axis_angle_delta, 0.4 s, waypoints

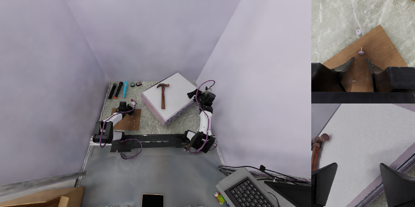R 341 -351 252, 93 15 -33, -4 -85 -52, 87. L 292 225 35, 58 -44 -69, -62 -78 -3, 22. Camera -170 18 977, 51 -3 -86, -2 -100 3

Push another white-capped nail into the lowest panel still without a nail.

right position: 0.0 0.0 0.0; rotation: -0.44 -0.75 0.51 0.1
left position: 0.9 -1.0 -1.3; rotation: -0.91 0.39 0.18 0.7; gripper: 2.1
